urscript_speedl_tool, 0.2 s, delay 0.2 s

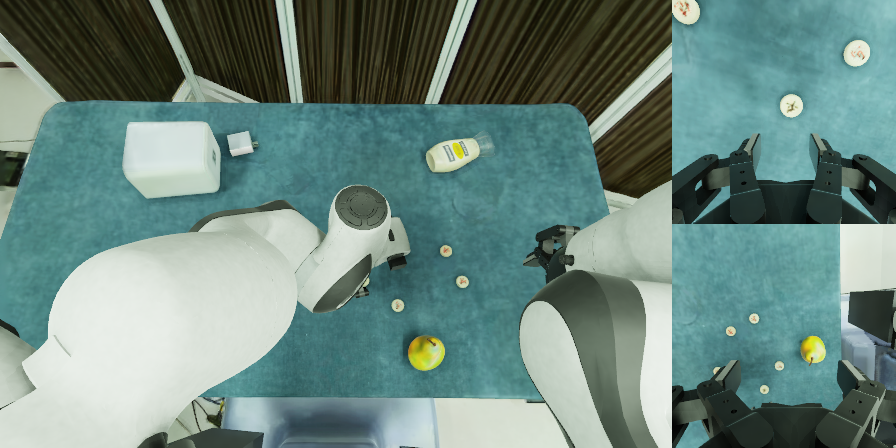R 273 534 112, 0 100 3, -11 3 -99, 85. L 38 791 211, 0 100 0, 24 0 -97, 45. Camera 854, 1 93 37, 100 -1 0

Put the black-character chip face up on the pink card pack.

speedl(in_tool([0.000, 0.000, 0.000, 0.00, 0.00, 0.00]), a=5) # right
rq_move(0) # right
speedl(in_tool([0.017, 0.005, 0.003, -0.02, -0.01, -0.35]), a=5) # left
rq_move(121) # left
